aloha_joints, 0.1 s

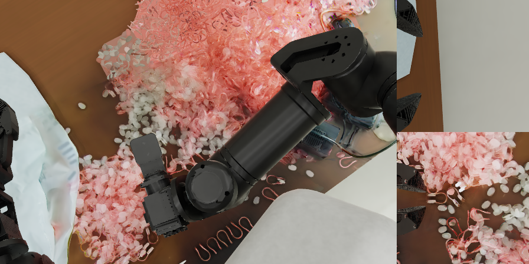R joints -60 -18 108 -103 -144 -22 -71, 257 34 33, 0 0 -100, -25 -97 0, 23. L joints -2 9 1 -119 10 43 -5, 590 218 268, 94 -16 -29, -16 -99 2, 92. Camera 186 20 1069, 17 -12 -98, -57 -82 0
[-0.031, 0.155, 0.025, -2.079, 0.174, 0.752, -0.094, 1.00, -1.039, -0.306, 1.893, -1.802, -2.519, -0.378, -1.243, 0.25]

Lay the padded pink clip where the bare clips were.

[-0.031, 0.155, 0.025, -2.079, 0.174, 0.752, -0.094, 1.00, -1.037, -0.300, 1.881, -1.784, -2.529, -0.382, -1.243, 0.25]
